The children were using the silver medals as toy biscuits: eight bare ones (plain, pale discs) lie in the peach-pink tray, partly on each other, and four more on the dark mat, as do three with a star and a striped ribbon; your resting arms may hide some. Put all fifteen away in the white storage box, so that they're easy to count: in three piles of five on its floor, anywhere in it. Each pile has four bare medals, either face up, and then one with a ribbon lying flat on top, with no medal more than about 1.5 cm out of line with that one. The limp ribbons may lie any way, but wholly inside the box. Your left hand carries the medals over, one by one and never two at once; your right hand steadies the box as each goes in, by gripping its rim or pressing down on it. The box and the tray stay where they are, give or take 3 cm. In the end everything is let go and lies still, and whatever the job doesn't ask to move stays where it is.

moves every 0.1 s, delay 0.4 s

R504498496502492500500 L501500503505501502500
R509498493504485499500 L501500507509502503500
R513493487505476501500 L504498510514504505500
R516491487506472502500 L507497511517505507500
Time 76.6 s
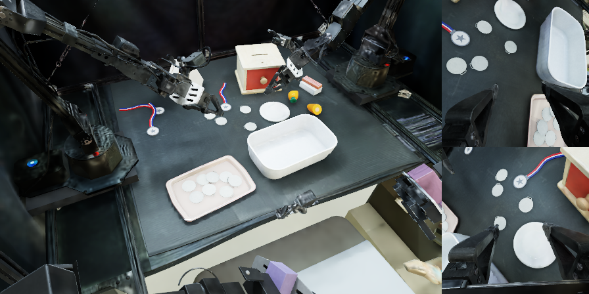C547 R540651445429570499532534588063 L499647413573566519557457430063

R519490485507466503500 L508499513519506511500
R521491482508462504500 L509500514520507514500
R523491480508459506495 L509502515517507518495
R525493479509457507495 L508505514514506520495
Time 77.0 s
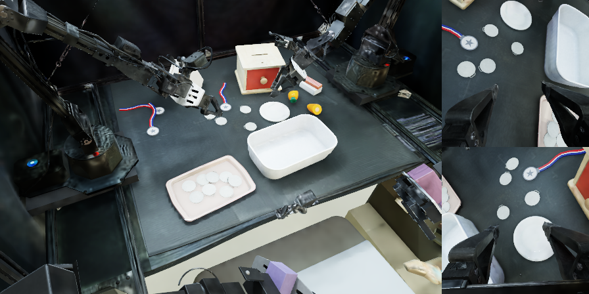C547 R543651442430571490517530594063 L498649416570568524559465427063

R527495477508455509494 L508508513510505523500
R528495475507454510494 L508509513509507525500
R529495475505454511494 L508510513504508526500
R530496476503453511494 L509509512501509526500
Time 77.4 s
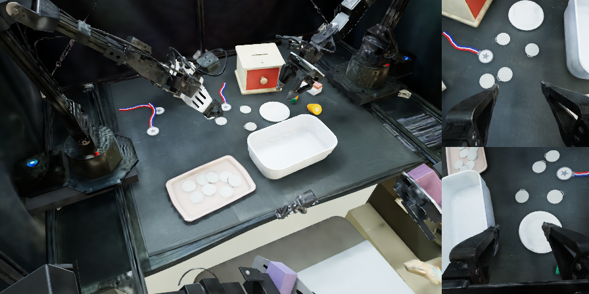C547 R552648435439570463465518592061 L499651422557574537554500416060

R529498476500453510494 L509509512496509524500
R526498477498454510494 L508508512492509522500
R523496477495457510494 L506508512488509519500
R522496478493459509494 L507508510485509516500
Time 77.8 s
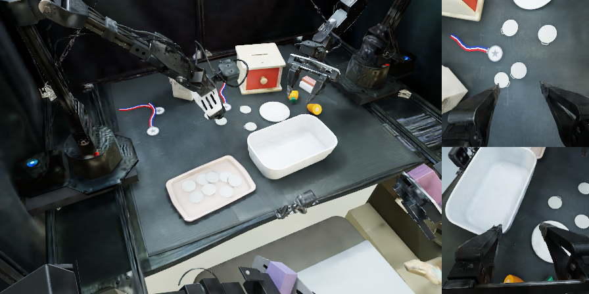C547 R562647426459568439418501557052 L499656428533586539540525412059

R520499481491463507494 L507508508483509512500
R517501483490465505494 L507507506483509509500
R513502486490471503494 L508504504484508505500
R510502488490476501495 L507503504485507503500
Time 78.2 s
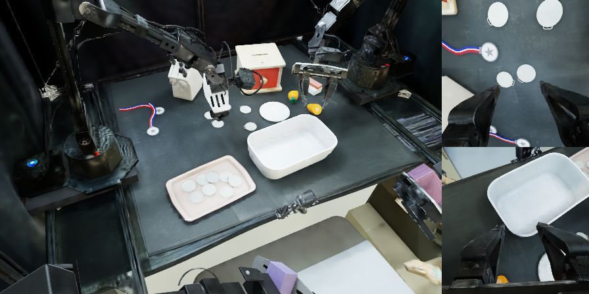C547 R573648419491564423401489503044 L500661431510596526518524405059

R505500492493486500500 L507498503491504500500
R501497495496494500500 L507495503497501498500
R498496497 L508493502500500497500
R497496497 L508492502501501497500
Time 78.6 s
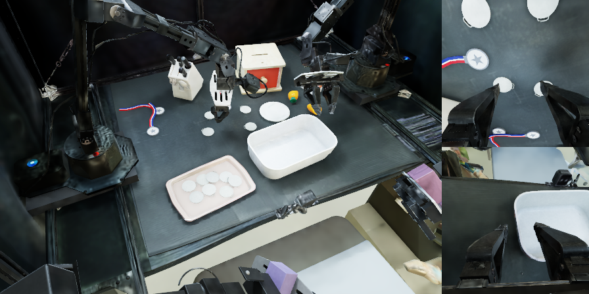C547 R579649414520556420409482464036 L500666433498600505504505400059

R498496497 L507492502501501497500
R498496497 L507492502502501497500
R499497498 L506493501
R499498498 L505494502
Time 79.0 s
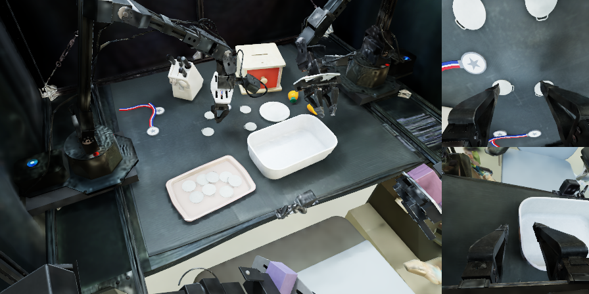C547 R581650413527553420412481457035 L500667433497600499503499400059

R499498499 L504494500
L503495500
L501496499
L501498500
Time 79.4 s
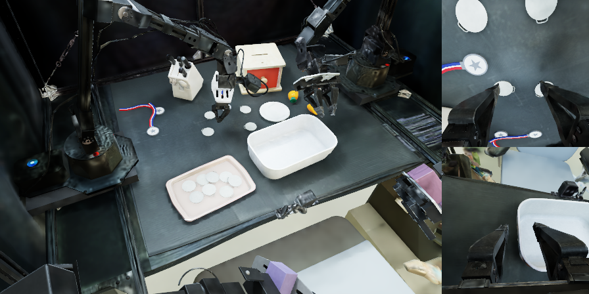C547 R580649412528552419412480457035 L500666433497600499503499400059

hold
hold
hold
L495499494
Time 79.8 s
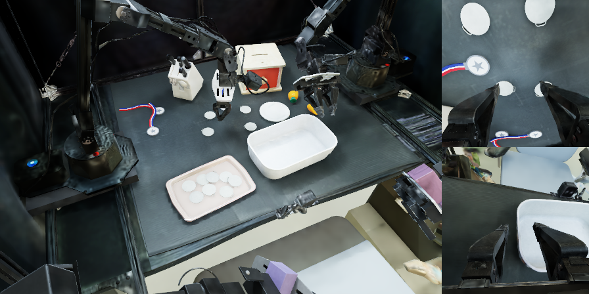C547 R580649412528552419412480457035 L502665434499600500502500400059

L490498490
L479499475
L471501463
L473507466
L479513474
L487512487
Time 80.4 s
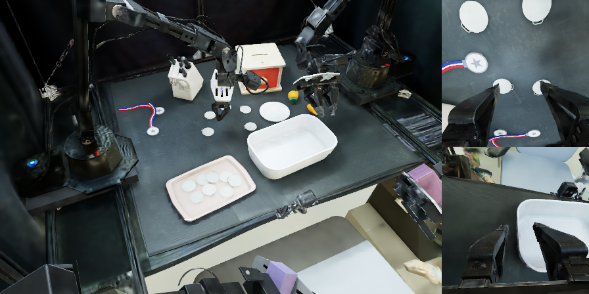C547 R580649412528552419412480457035 L500664432500600500503500400059

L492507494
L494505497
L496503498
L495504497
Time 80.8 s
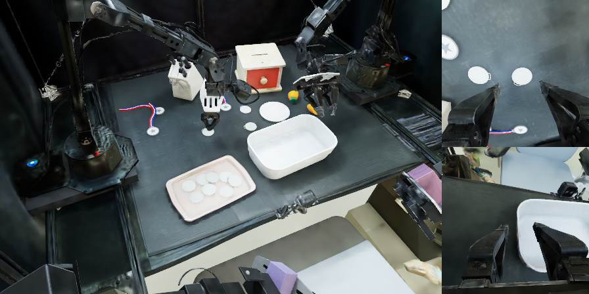C547 R580649412528552419412480457035 L494665422501600501502501400059

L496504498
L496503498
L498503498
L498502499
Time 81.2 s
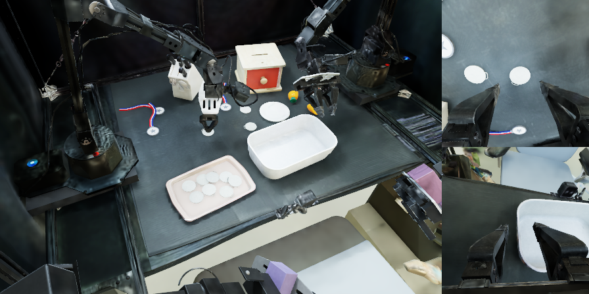C547 R580649412528552419412480457035 L493666421501600501502501400059

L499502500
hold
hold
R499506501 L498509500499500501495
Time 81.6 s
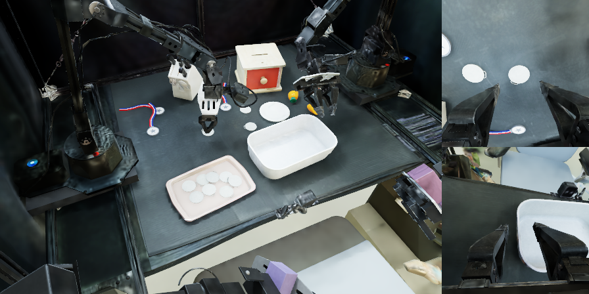C547 R580649412528552419412480457035 L492666421500600500502500400059

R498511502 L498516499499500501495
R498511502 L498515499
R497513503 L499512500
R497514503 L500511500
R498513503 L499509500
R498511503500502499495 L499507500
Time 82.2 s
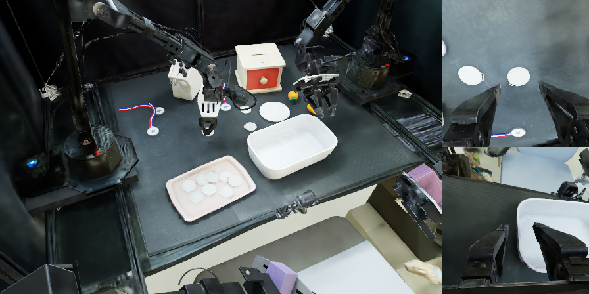C547 R580650412528552419413479456035 L491669421499600500502500400054

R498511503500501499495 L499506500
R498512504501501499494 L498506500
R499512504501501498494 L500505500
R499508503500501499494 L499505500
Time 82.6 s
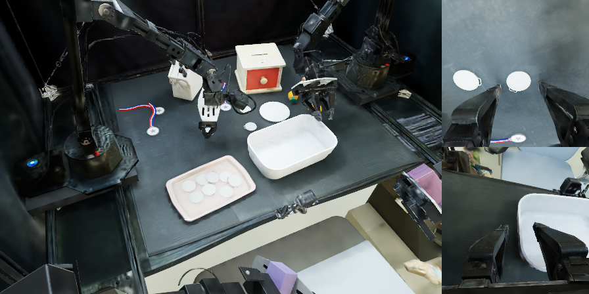C547 R579654412528552419413479456034 L491672421499600500502500400054

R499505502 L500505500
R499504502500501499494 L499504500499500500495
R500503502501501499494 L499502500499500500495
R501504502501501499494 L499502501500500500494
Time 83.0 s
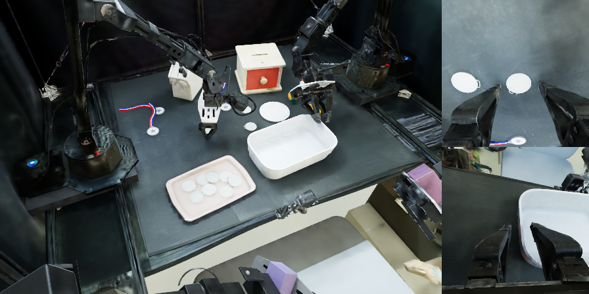C547 R579656413528552419412479456025 L491673421499600500502500400054

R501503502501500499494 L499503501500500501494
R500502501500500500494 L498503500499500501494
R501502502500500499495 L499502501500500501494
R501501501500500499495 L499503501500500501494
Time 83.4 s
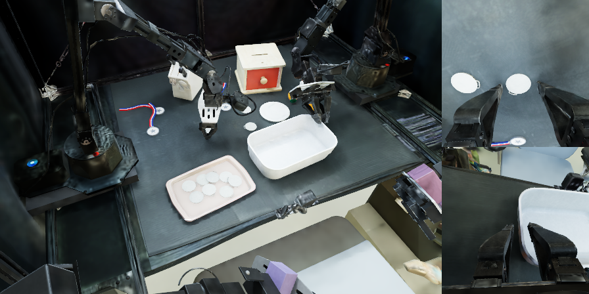C547 R579657413528552419412479457018 L492673420500600500502500400050

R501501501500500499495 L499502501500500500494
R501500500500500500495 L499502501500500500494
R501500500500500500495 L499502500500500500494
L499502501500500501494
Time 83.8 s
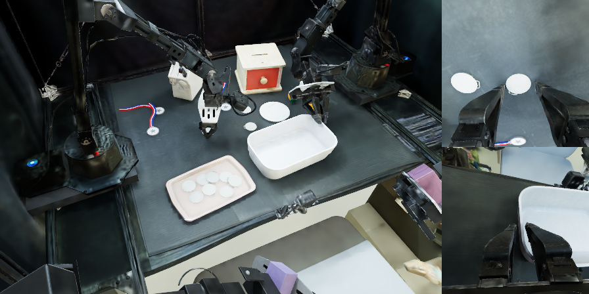C547 R578657413527552419412479457010 L492673420499600500502500400042

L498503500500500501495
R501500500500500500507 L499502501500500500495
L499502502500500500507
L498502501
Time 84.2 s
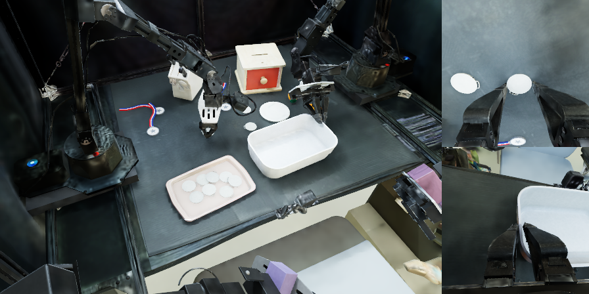C547 R578657413527551419412480457005 L492673420500600500502500400037

L498502500
L499502501
L499502501
L499502501
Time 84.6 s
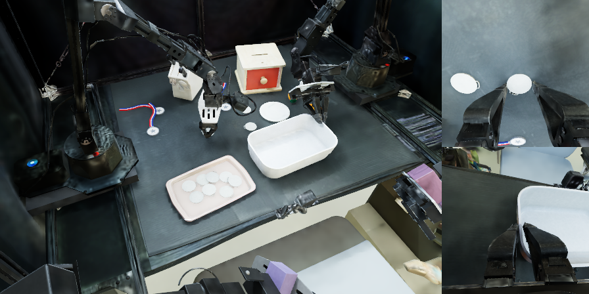C547 R578657413527551419412480457005 L492673420500600500502500400036

L499502501
L499502501
L499502501
L499502500
L498503500
L499502501
L498503500
L498502500
L499502501
L499492501499501500490
L499482501
L509461498500511500490
L524443496501520498490
L545445489501531497490
L561453482500537497490
L570469478500541498490
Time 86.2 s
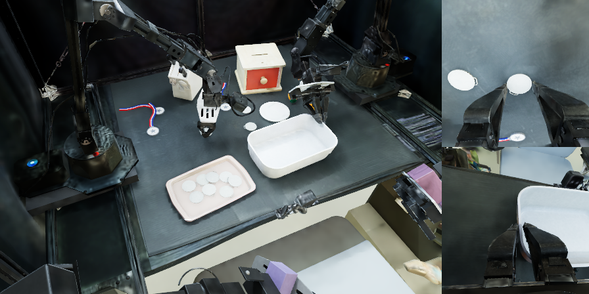C547 R578657413527551419412480458005 L490673420497600498501499400036

L573481476500543499490
L575489476500544498490
L576492475500545498490
L576493475499543498490
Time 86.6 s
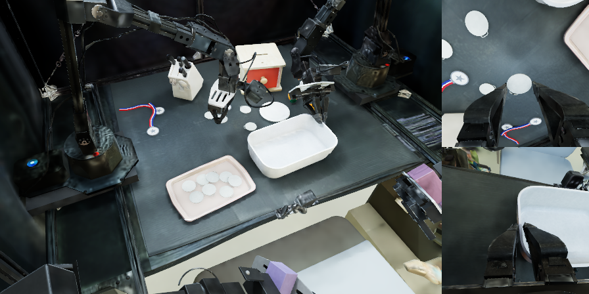C547 R578657413527551419412480458005 L502656418498600499469499405036

L576494475499541498490
L572502475499537497490
L569510475500534497490
L549526482500523497490
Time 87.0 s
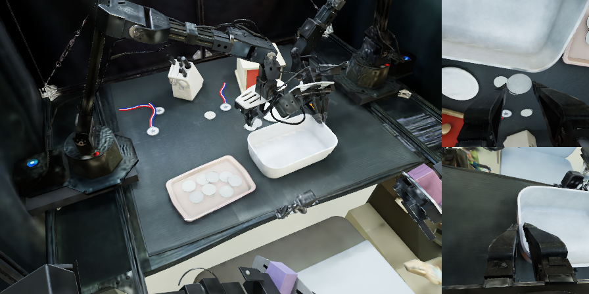C547 R578657413527551419412480458005 L531653410497600500420498441036

L530538488500513497490
L515532495499505497490
L510521498500502497490
L507506498500501497490
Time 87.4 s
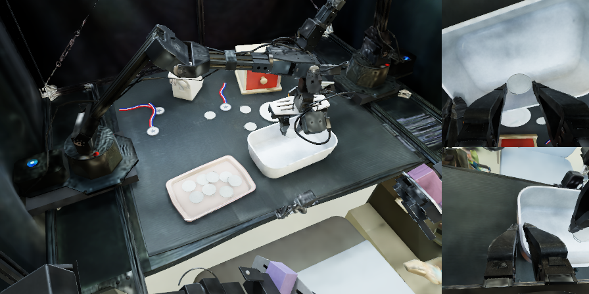C547 R578657413527551419412480458005 L554659403497600501402497481036

L505497499
L503494499
L503494499
L503494498
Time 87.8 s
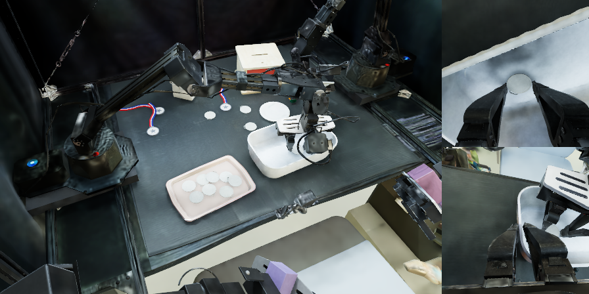C547 R578657413527551419412480458005 L559672401498600501401498488036

L503494499
L504493498
L503493499
L503494498
L503494498
L503494499
L503494499
L502494499
L502494498
L501495498
L502494498
L501495499
L501495499
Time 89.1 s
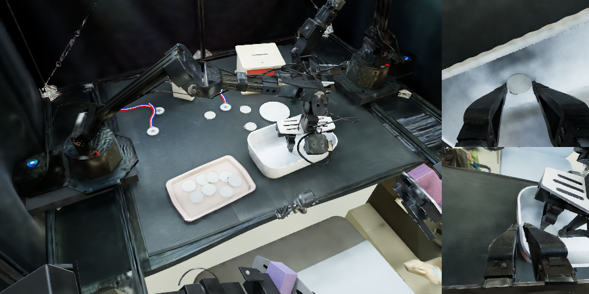C547 R578657413527551419412480458005 L560672401499600501401499488036

L501495500
L501495499
L501496500
L500497500
L500498501
hold
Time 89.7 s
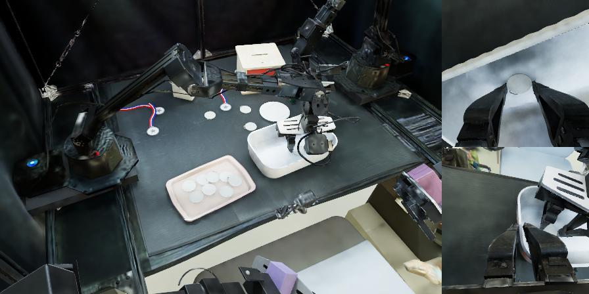C547 R578657413527551419412480458005 L560672400499600501401499489036

hold
hold
hold
hold
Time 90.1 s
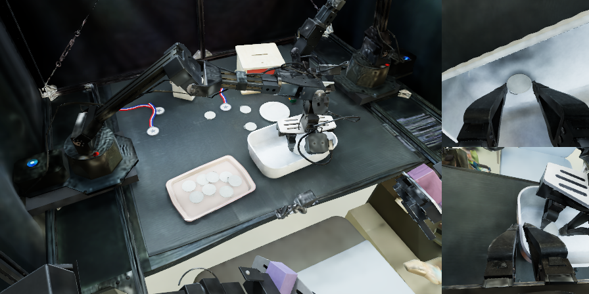C547 R578657413527551419412480458005 L560671400499600501401500489036

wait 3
L500503501
L500507501
L500505500500500500514
L499505501500500501512
L499504500500501501508
L499504501
L500504501
L500503501
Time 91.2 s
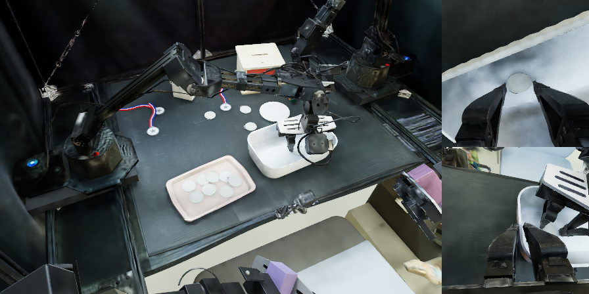C547 R578657413527551419412480458005 L560672400500600501401500489042

L501493500
L500482501
L494457501499501500500
L488437501500503499500
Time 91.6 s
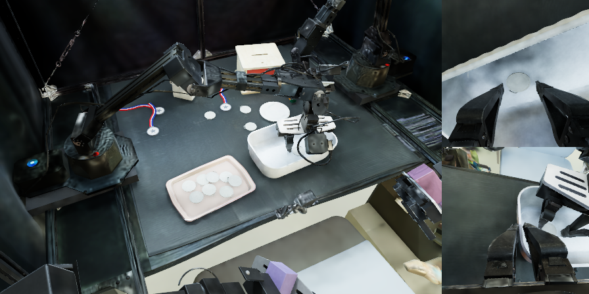C547 R578657413527551419412480458005 L560672400499600501401499489046

L465439505500504498511
L441457508500505500511
L431479523500505500507
L428493536500505501500
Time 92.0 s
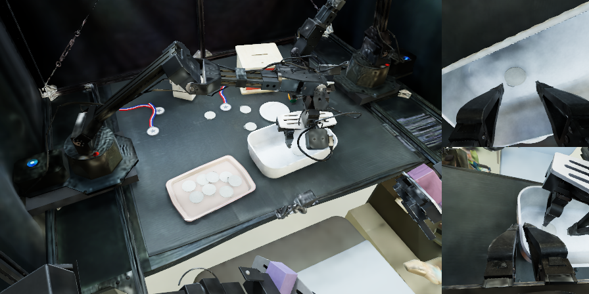C547 R578657413527551419412480458005 L559664400498600501400498491046

L439503555500504501500
L450507566500503501500
L468529559499502501500
L482550547499501501500
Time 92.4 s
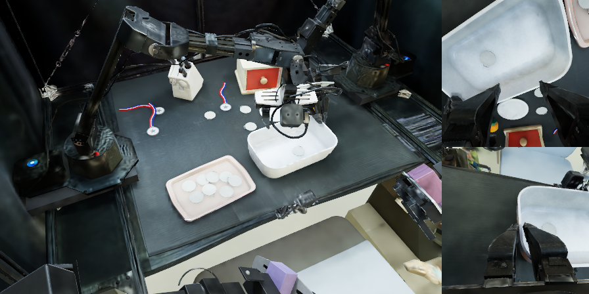C547 R578657413527551419412480458005 L541649403499600501400499499057

L495554523
L501553507499501503500
L500535499499500503500
L498522498
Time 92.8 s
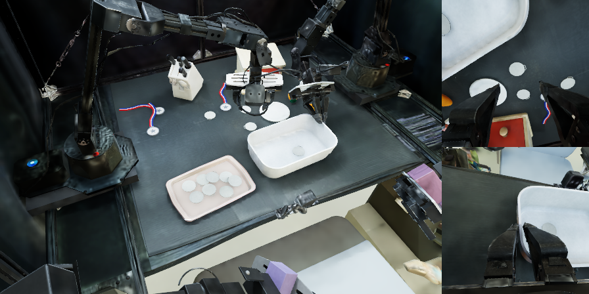C547 R578657413527551419412480458005 L526653424500600501400500504057

L496514497499500503500
L495512497499500503500
L495512496499500503500
L496512497499500503500
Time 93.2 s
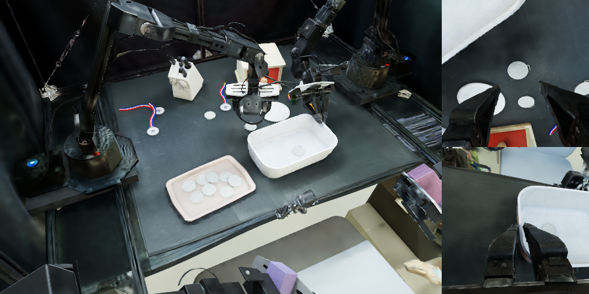C547 R578657413527551419412480458005 L527664429501600501400501505057

L496510496
L497505498
L498503499
hold
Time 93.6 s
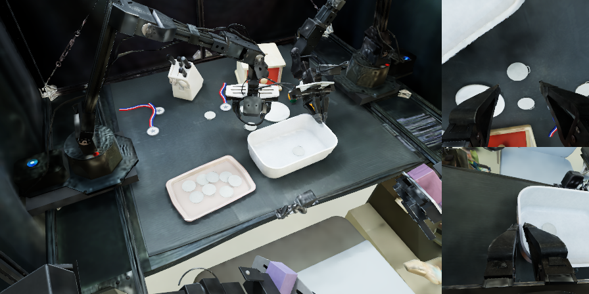C547 R578657413527551419412480458005 L526666429500600501400500505057

hold
hold
hold
hold
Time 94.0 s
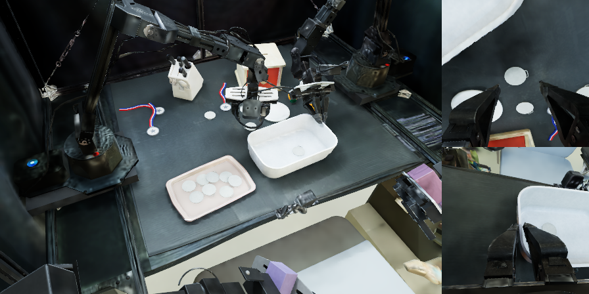C547 R578657413527551419412480458005 L526667428498600500400498505057

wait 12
L502506500
L502511499
L503512500
L502507500
L502506501
L501506500
L501505500
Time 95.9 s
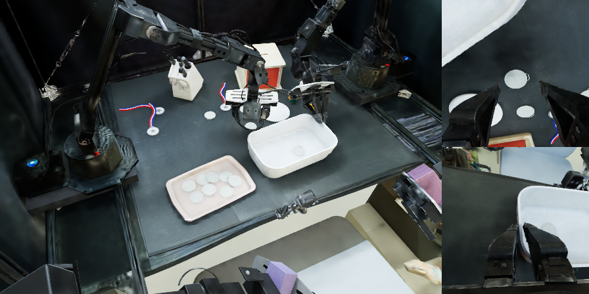C547 R578657413527551419412480458005 L526670428498600500400498505057

L500505500
L500504500
L500504501
L500504501
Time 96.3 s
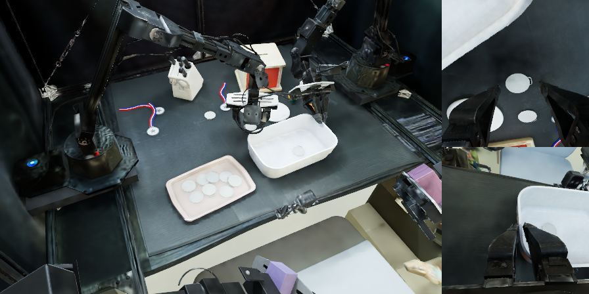C547 R578657413527551419412480458005 L526672428498600500400498505057

L499504500500500500468
L499502500500500500468
L498502500499500501480
L497500500499500501490
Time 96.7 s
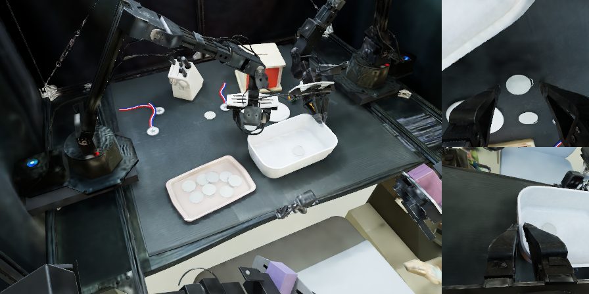C547 R578657413527551419412480458005 L527673428499600500400499505057

L497501499499500501490
L498500500499500500490
L498500501
L498500501
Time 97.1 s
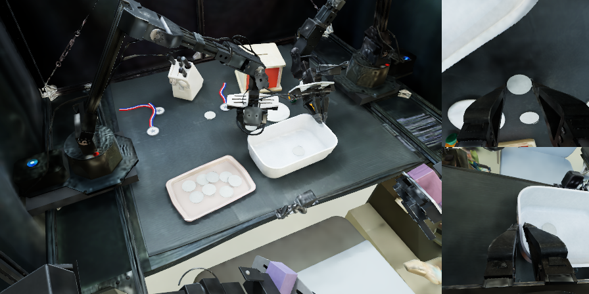C547 R578657413527551419412480458005 L527673428499600501400499505036

L498500501
L498500500
L498500500
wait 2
L499500501500500500514
L499500502500499500506
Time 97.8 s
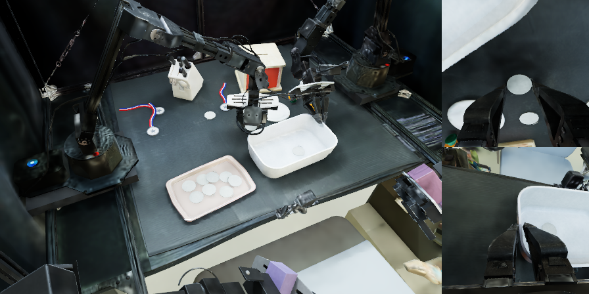C547 R578657413527551419412480458005 L527673428500600500400500505036

hold
hold
hold
hold
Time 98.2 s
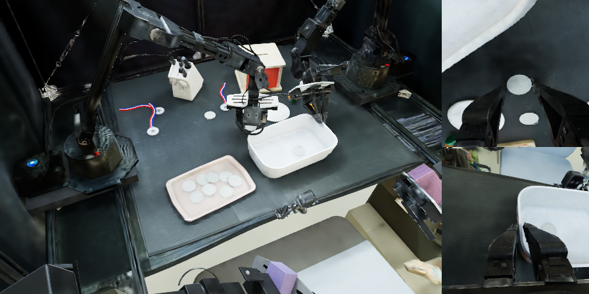C547 R578657413527551419412480458005 L527673428500600500400500505041

hold
L500502501
L499505501
L499504500
L499503500
L500502501500500501483
L500501501500500501483
L499501500500500501490
L500501500500500500490
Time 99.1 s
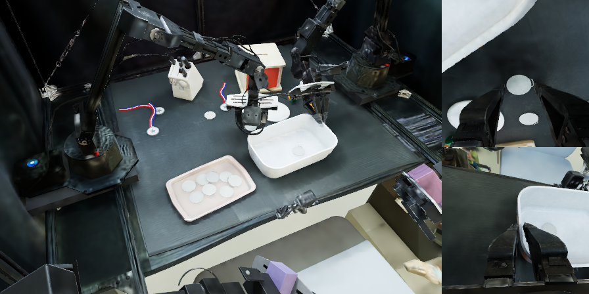C547 R578657413527551419412480458005 L527673427500600500400500505042

L500502500500500501490
L500502500
hold
hold
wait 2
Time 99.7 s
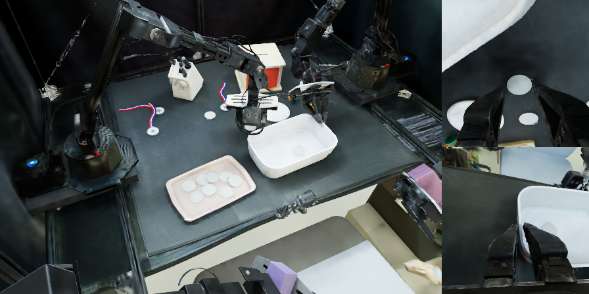C547 R578657413527551419412480458005 L527673427499600500400499505036

hold
hold
hold
L499491500
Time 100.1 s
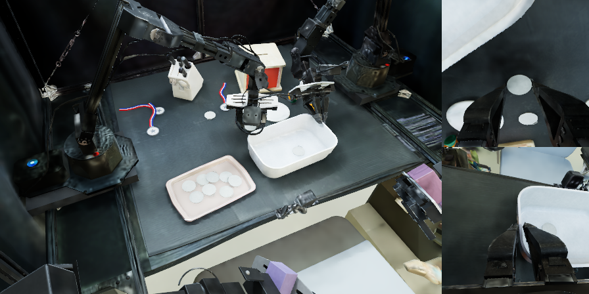C547 R578657413527551419412480458005 L526673427499600500400499505036

L496482500
L494460497
L495437494
L505431477501500496490
L515437460502501496490
L531458443501503496490
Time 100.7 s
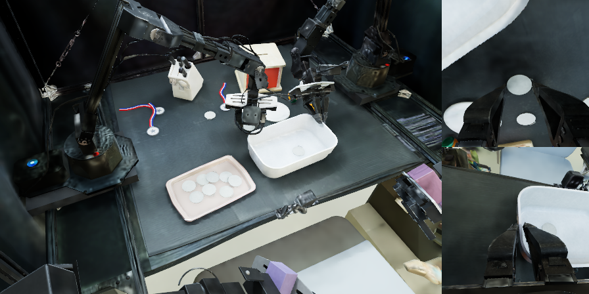C547 R578657413527551419412480458005 L525673427497600499400497505036

L542474437501503496490
L555486448500502497490
L564492460
L568504475500502497490
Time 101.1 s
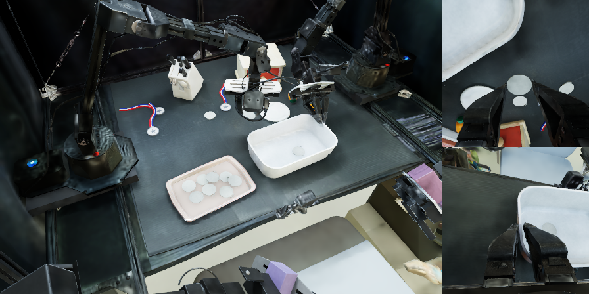C547 R578657413527551419412480458005 L525655419496600499400496504036

L568513485500501496490
L549530492500501496490
L529540494500501497490
L515534496
